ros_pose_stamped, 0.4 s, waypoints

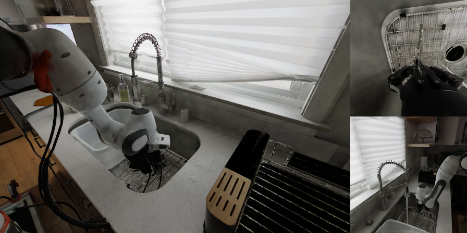R 513 -101 -135, 7 -8 -99, 6 100 -7, 9. Camera 207 -498 479, 64 57 -52, 66 -76 -2
pose: {position: {x: 0.5134, y: -0.1010, z: -0.1348}, orientation: {x: 0.030, y: 0.998, z: -0.037, w: 0.037}}
gripper: {position: 0.0094}

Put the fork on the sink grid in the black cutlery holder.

pose: {position: {x: 0.4962, y: -0.1462, z: 0.0276}, orientation: {x: 0.200, y: 0.952, z: -0.155, w: 0.170}}
gripper: {position: 0.0000}
